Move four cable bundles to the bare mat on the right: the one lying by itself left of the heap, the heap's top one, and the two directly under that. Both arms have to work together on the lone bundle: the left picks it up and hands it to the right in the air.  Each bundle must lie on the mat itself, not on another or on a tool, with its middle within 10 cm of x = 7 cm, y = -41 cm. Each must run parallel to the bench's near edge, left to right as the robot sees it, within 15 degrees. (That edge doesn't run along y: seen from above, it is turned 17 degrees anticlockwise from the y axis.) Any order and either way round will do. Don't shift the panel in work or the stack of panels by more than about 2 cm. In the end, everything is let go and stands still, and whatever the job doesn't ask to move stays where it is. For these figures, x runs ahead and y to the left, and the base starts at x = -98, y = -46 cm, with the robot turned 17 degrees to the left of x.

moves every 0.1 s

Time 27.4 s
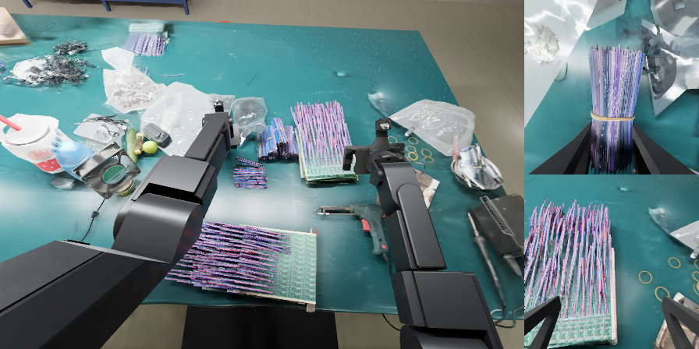C561 R569629347502557582600492503099e578605230 L469654365497595532599499513036e449591277

R491486485499494513500 L499458501504502495490
R490484482498492515500 L499450501508503488490
R492482480497491517500 L496447500510504483490
R494480481498491518494 L496450494510503480490e477512476
R493482481498491519494 L501453490509503479490e480510476
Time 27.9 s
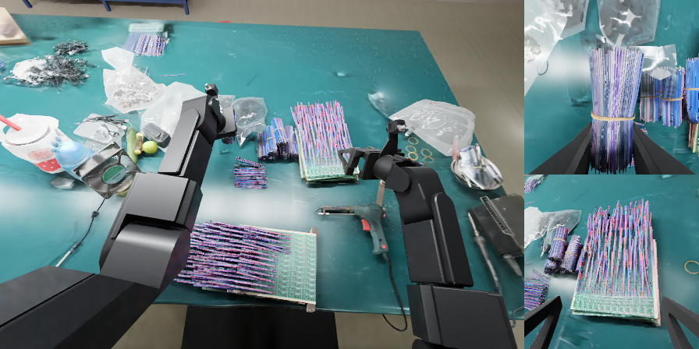C561 R560624339471557577595524518097e580605224 L474636362524589538596472506036e444597268

R493484481497491519495 L505460485509505481490
R493486481496491519500 L513464482509505478490
R493486482497491520500 L515472478508504478490
R493489482496490520500 L518478476507504478490
R493493482495490519500 L521483474506504478490e498509471
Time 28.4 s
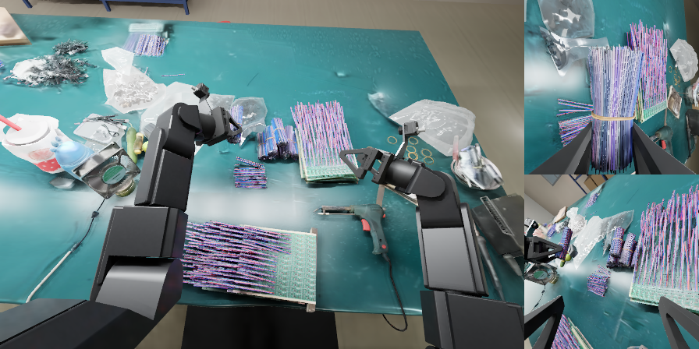C561 R551614330436540565572561533093e583604221 L481622352560568543577437492036e442603255

R493497483494491519500 L527484474506505478490e499508472
R490498485494491519494 L524487472507506480490
R488498488494491518494 L525487472507506478490
R485499491494491517500 L526489472505505479490
R482498494495492517500 L527489473505505478490
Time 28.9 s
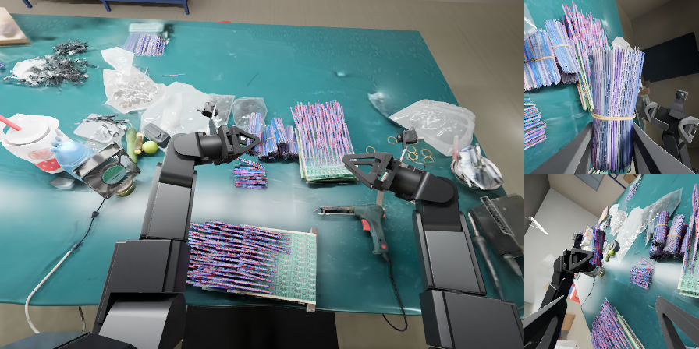C561 R545609322414516549537585538087e583604221 L496613337587529539540412474036e445607241

R480499497495492516500 L526490475504504480490e503503481
R477497501496492515500 L524495476502504482490e499502484
R477496503497493514500 L525497473503506487490
R479498504497494513500e500499515 L520499477502504488490
R481500505497495511500e504497515 L519495480502504488490
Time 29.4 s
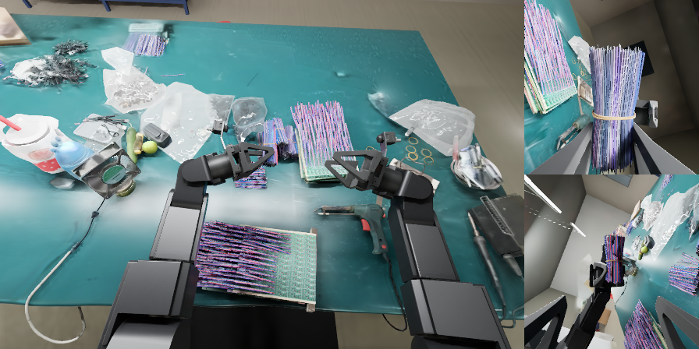C561 R534606321407493537508593537087e580605226 L505609327594499535512406467036e447608233

R483503504497494508500 L522495481501504490490e498500494
R489500506498497505500 L519494485501503492490e492499497
R485501507498498502500 L514500485501504497490
R483499506e500498509 L501502492
R483499506e501498509 L499503496
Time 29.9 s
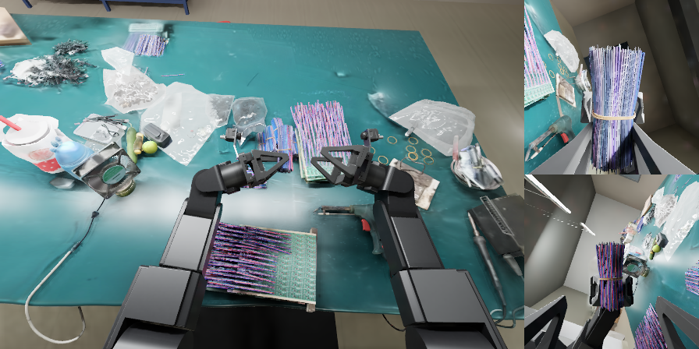C561 R527605324406487533500594535087e579604231 L512607322594488532500406465036e448609231

R492501502 L499502497e487498502
R499501502 L499501497e487498502
R500501501 L499503496
R501501502
hold
hold
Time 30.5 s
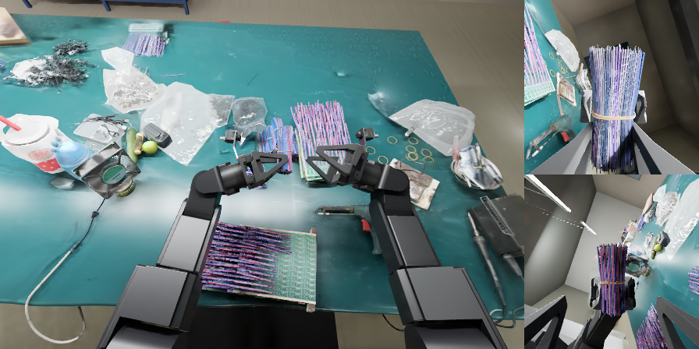C561 R526605324406487532499594535087e579604232 L512607321594489532500406466036e446608232

hold
hold
hold
hold
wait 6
R488498504
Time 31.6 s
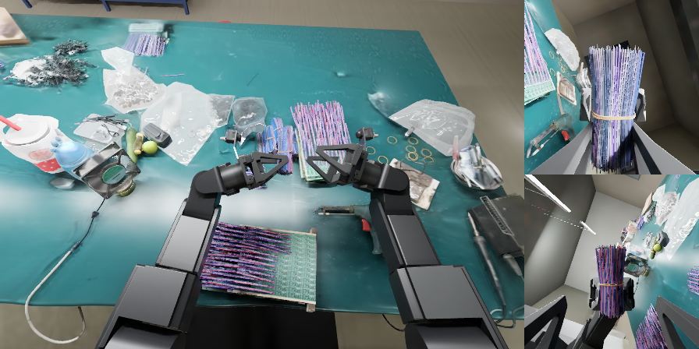C561 R526606324406488532500594535087e580604232 L512607321594489531501406465036e445608232

R477496508
R468493510
R463491510
R466493508
R473495508
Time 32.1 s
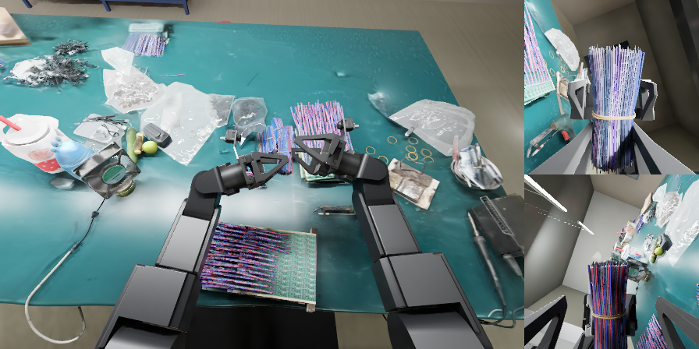C561 R514604330406489533501594535087e574605238 L512607321594489531500406465036e445608232

R479496506
R482496504
R487497501
R491497500
R493497499500500501467
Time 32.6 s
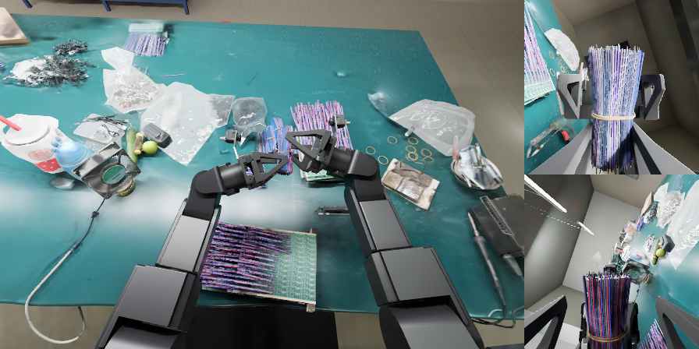C561 R510604331406489533501594535087e571605240 L512607321594489531500406465036e445608232

R494497499500500501467
R494496499500500502481
R494496499
R495497499
R498498499
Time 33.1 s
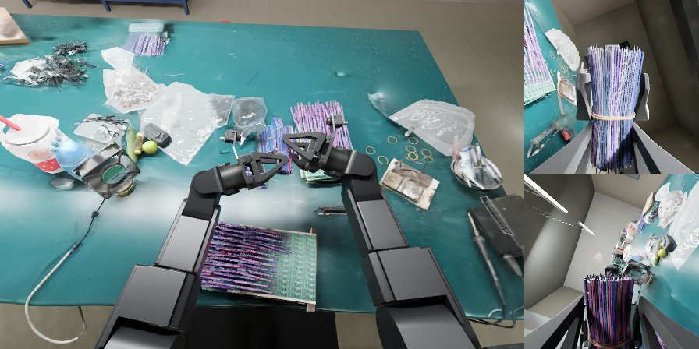C561 R509604331406488533500594535053e570605240 L512608321594489531501406465036e445608232

hold
R500498499501500500460
R500498500501500500460
R500499500500500500466
R500499500500500500469
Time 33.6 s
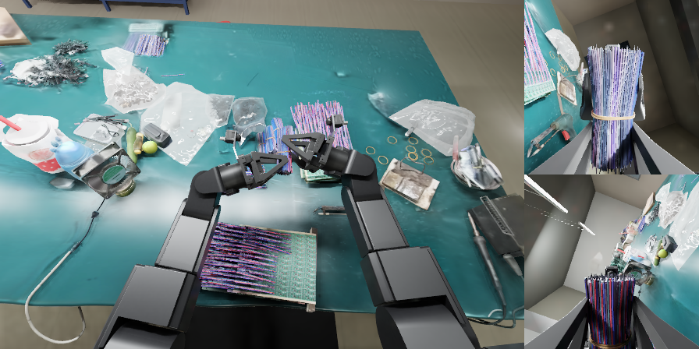C561 R509603331406488533500594535040e570605240 L512608321594489531501406465035e445608232

R499499500500500500470
R499499500500500500470
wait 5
L500499500500500500534
L500499500500500500534
L500499500500500500527
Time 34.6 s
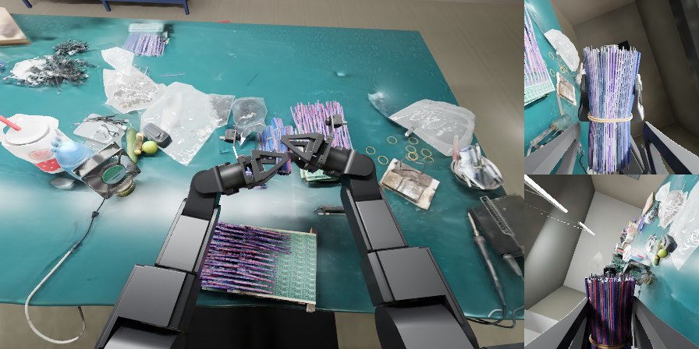C561 R508604331406488533500594535040e569605240 L512607321594489531501406465061e445608232

L500501500500500500507
hold
hold
hold
R511499500 L492502498
R520500500 L484503495
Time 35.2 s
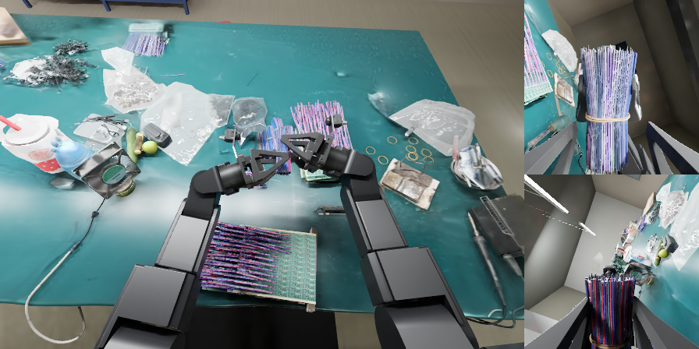C561 R509603331406487532499594535040e571605240 L512606321594487531499407464067e444608231

R533501499502498497490 L470505492
R547502499504497493490 L460508488
R559507494507495487490 L449505490
R561506489511492484490 L444501493e462493487
R559507482512490482490 L444497497e462491491
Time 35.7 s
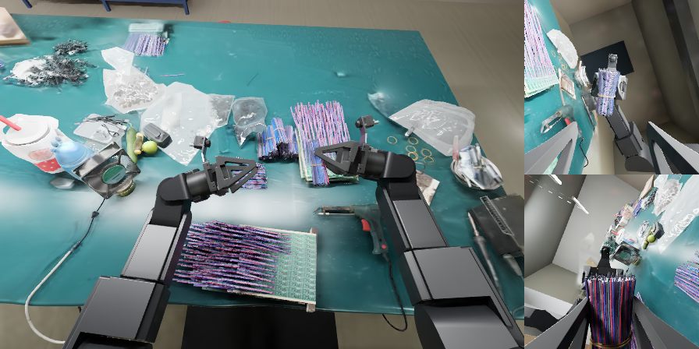C561 R529606324402500518509588547039e586600239 L492607316595487530498406465067e432607227

R554509477512490481490e560469498 L446497498500499503500
R549510472512490481490e560466496 L454495499
R546517465510487478490 L460496498
R541513467511488481490 L466497499
R539512468511488482490e540467492 L470498499
